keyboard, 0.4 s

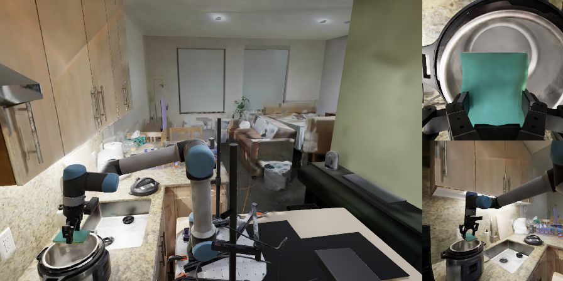R -568 627 772, -17 98 -3, 14 0 -99, 56. Camera 1042, 0 28 96, 100 0 0

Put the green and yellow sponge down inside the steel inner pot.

> a1 f52 s1 i1 l6 x40
